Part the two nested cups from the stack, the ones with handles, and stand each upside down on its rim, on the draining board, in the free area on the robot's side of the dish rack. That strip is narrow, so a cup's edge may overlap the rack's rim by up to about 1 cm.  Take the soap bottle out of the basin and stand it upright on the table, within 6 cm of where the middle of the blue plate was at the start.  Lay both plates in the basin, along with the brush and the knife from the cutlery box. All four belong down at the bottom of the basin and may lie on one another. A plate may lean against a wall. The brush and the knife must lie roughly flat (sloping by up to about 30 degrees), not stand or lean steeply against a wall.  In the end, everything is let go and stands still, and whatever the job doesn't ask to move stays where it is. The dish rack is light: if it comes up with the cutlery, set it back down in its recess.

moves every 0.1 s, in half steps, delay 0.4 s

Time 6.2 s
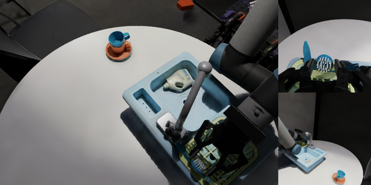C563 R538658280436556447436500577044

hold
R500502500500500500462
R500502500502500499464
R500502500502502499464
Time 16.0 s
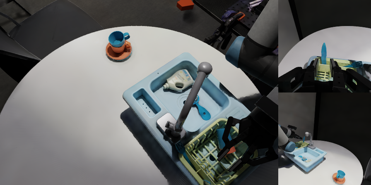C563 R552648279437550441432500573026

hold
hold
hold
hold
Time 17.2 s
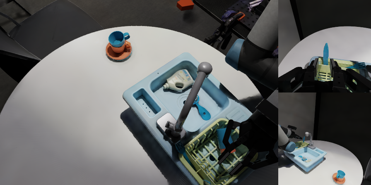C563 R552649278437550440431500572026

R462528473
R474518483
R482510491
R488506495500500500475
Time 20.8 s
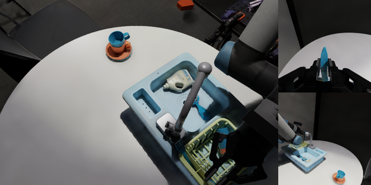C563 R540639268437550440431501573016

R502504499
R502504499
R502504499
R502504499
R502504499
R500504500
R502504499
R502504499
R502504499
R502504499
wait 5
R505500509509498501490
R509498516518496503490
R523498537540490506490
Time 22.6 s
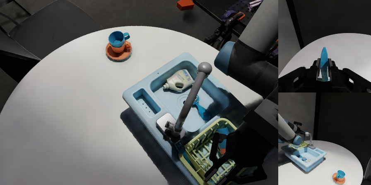C563 R540640268437550440431501573016

R535492556560484510490
R542496585586474512490
R545500607603466513490
R530516631611456510490
R515530649614450507490
R493550666613442503490
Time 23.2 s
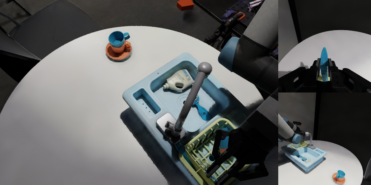C563 R542641272438557446429489570016

R476566678611436499490
R462582681606432497490
R453594679599430495490
R455598653588434492490
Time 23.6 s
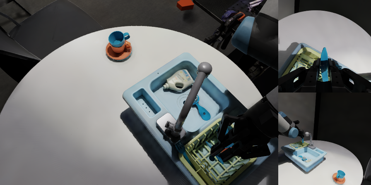C563 R546644288443576469420457541016

R458598629577436490490
R467596593570440488490
R472596564562442484490
R479588540556448484490
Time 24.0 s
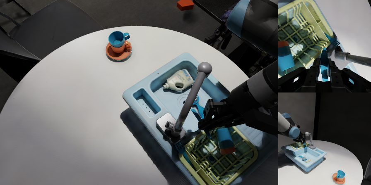C563 R542653306449585487414449501016

R483580525551454483490
R486562515540464487490
R488548508530472490490
R491530505521482493490
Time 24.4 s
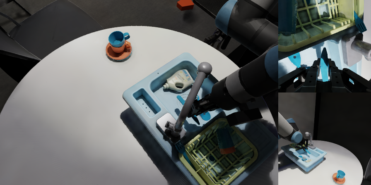C563 R538665319455589502416458465016

R494516502511488496490
R496508499506494498514
R497502499504496499507
R497500499502498499507
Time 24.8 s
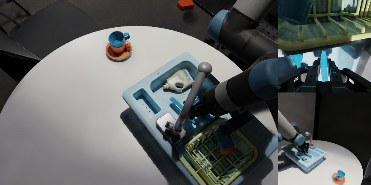C563 R537674321459591511422471445016

R497498499500498500507
R497498499500500500507
hold
hold
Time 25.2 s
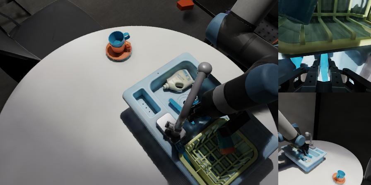C563 R537675321460591513423474441016

hold
hold
hold
hold
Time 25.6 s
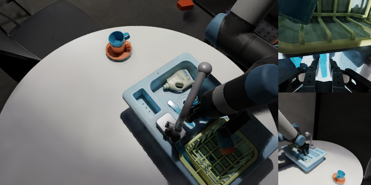C563 R536675321460591513423475441022

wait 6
R504490499
R508480499498502501500
R523454499495504504500
R536428501494506506500
R564410517492506507500
R588398532494506506500
R601402559496500489540
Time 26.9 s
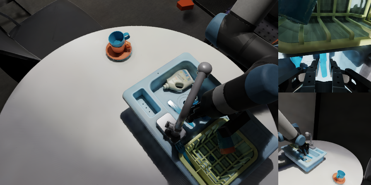C563 R537675321460591513423475441022

R608410580501492472540
R597426599502486449540
R585438613503484432540
R570450618497486419540
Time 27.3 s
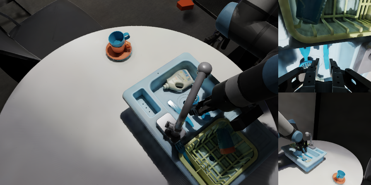C563 R543666323459590512422471444022

R560456619490488413540
R550458621479496410528
R538458618471502411522
R518464614458512415520
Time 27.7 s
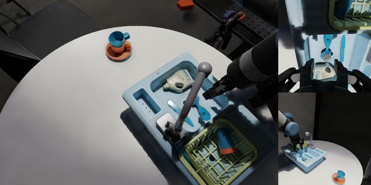C563 R554657333475596511421486441050

R499468608449522420511
R480474601439532427500
R464478596432538434500
R454482591424546443500
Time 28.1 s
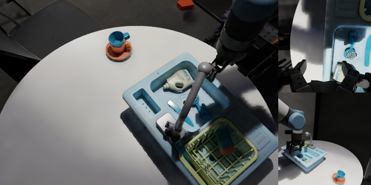C563 R560653348512599505422513438079

R447486589419552451500
R442488588416560462500
R439490591415568471500
R437492592414576482500
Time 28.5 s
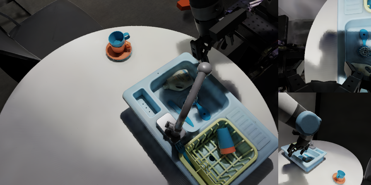C563 R560650361542589480422525443085

R436492594417582489500
R436494594419588497500
R436494594422592505500
R433496591428596511500
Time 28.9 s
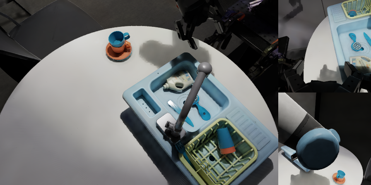C563 R553649371548567443414522454085

R430498590433598515500
R423504580442594517500
R415512570449588519500
R409520557459582517500
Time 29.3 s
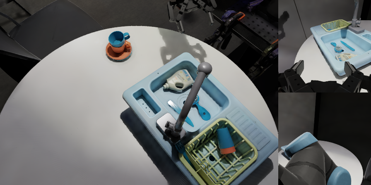C563 R545648382523540411403513481085

R404526548465576516500
R404530540474572511500
R404532535482568508500
R404534534490562503500
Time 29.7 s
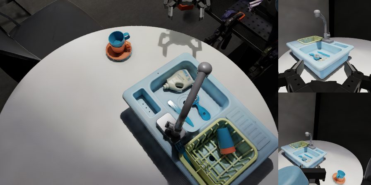C563 R536648392484515402402506517085

R403536532497558499500
R402538530504554494500
R400538530511552490500
R400540530518548486500
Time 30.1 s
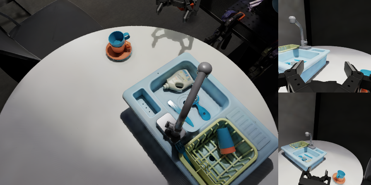C563 R524651397455502411411505545085

R400540528526544483500
R406538527531538479500
R413536524535532478500
R432528518529524480500
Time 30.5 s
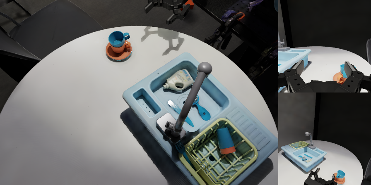C563 R513655401435502424424506565085

R447522513526516483500
R467514509517510488500
R480508504511504494500
R490504501505502496500
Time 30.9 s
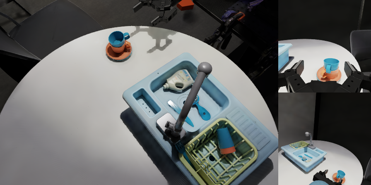C563 R501659405424516437437504578085

R495502497
R497500497
hold
hold
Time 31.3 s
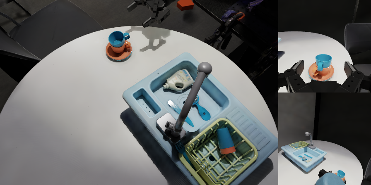C563 R496661406422525443442501581085

hold
hold
hold
hold
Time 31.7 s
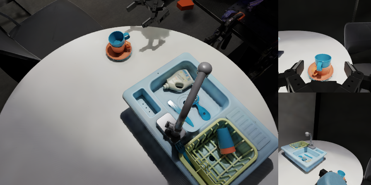C563 R496662406422526444442501581085

hold
R495506497499500503490
R491512492497500505490
R475528481492500513490
R462544468487500519490
R448556458483500525494
R439562448481500525500
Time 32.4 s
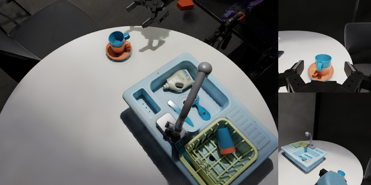C563 R495662406422526443442500581085

R436554447484500522500
R436544447487500517500
R442528452491500511500
R446518457496500506500
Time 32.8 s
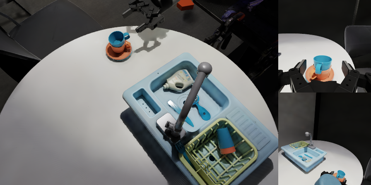C563 R491666403420518443442500581075

R457510466
R467506475
R478504484
R487502492
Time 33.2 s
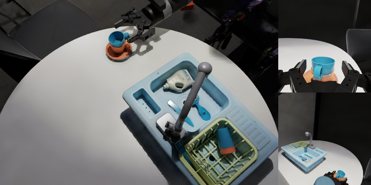C563 R483672397419508442442500581075

R492502496500500500460
R497502497497500499460
R499500498497500499460
R500500500
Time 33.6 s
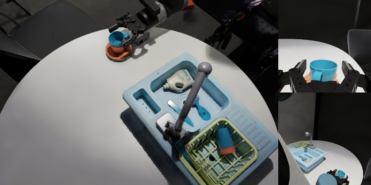C563 R479673393419507442441499581075

R500500500500500500460
R501500502500500500460
R501500502501500502460
R501500502501500502460
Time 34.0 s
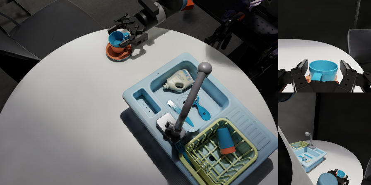C563 R478673393419507442441500581061

hold
hold
hold
hold
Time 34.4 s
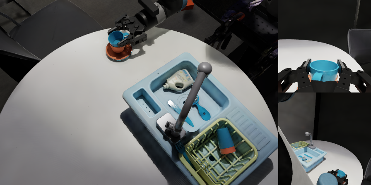C563 R478673393419507442441500581054

R500496500
R500490500
R497470497
R492448496
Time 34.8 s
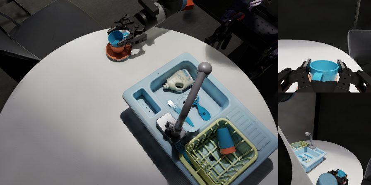C563 R478673393419506442441500581054

R491428497
R490412495
R490418495
R492426496
R494446496
R495462497
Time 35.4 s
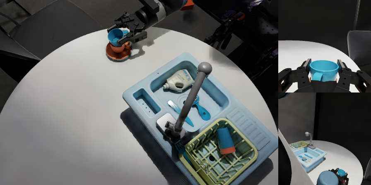C563 R478669393419507442442500581054

R495474497
R495482497
R495484497
R495486497
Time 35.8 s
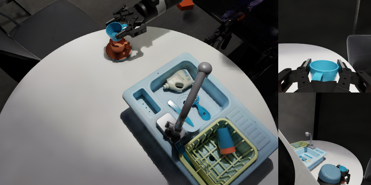C563 R477661393419507442442500581054

R497488497
R497490497
R497494499
R499498498
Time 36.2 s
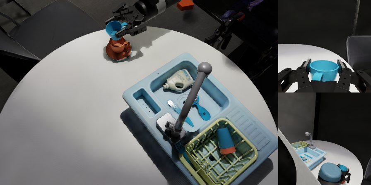C563 R477660393419507442442500581054

hold
hold
hold
R509494495
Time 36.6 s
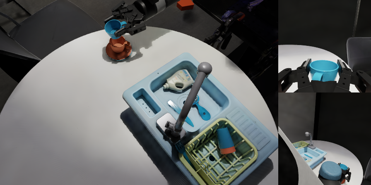C563 R477658392419506442441500581054

R518484490
R547458470496500495490
R574436451491500490490
R607432429469502474490
R633434412447504460490
R655450401422508441490
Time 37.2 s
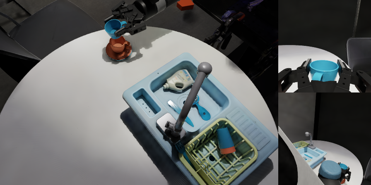C563 R477657392419506442441500581054

R669466392402510427490
R676478388389510416490
R682486386380510411490
R684490385375510408490
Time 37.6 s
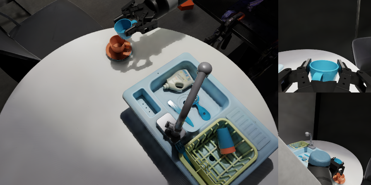C563 R488649384419507441443513581054

R684492387375512406490
R684492385375512406490
R680494382375512406490
R670498377378512409490
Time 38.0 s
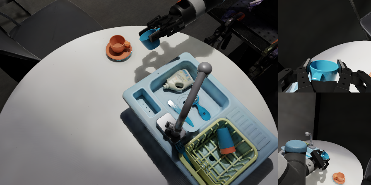C563 R508645371419508442458563566054

R660502372381512413490
R653506357383512412490
R648510349383512412490
R647512338383512412490
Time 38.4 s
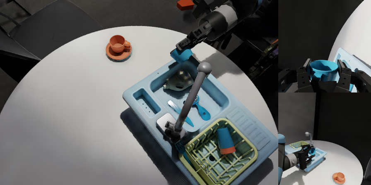C563 R529644356420508441493597524054

R645516331383512412490
R644518329383512412490
R643520327383512412490
R636530336391512418490
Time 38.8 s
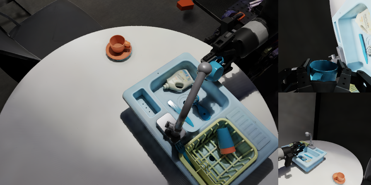C563 R548644339420508441529592474054

R628540345401510423490
R606558373423508439490
R585574399443506453490
R559578430463504470490
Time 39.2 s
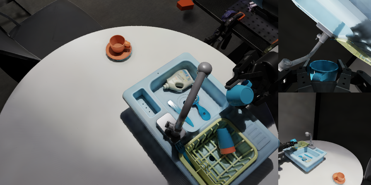C563 R564645319420509441554554435054

R538576456477502482490
R521562474489502491490
R511548488494500496490
R506532494
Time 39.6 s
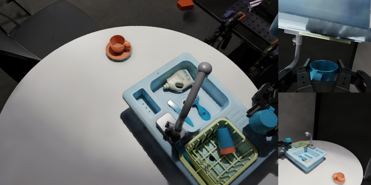C563 R577650303420509440560512421054

R503522497
R502514499502500499514
R500512500502500499513
R500510500502500499513
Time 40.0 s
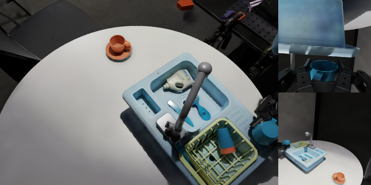C563 R581657298420509440560503420054

R500508500502500499513
R500508500502500499513
R500506500
hold
